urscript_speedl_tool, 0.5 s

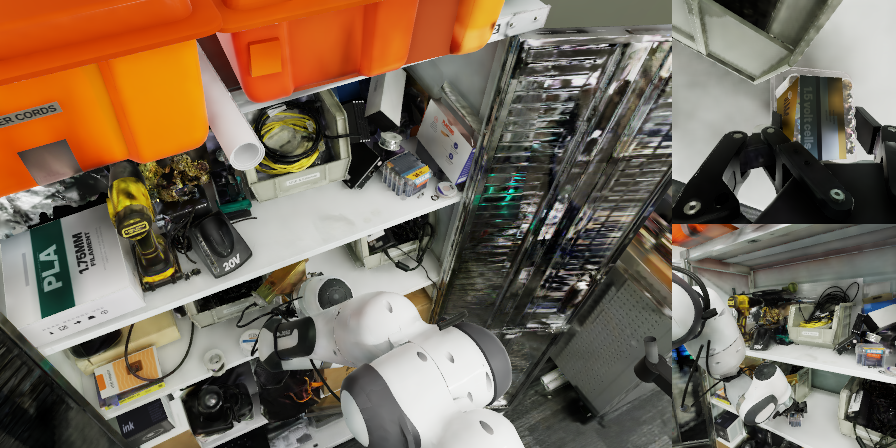R -88 1121 672, -27 83 49, 65 -22 73, 59. Camera 1150, 0 78 63, 100 -1 0

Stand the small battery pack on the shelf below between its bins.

speedl(in_tool([-0.006, -0.019, -0.001, 0.00, 0.00, 0.00]), a=5)
rq_move(27)
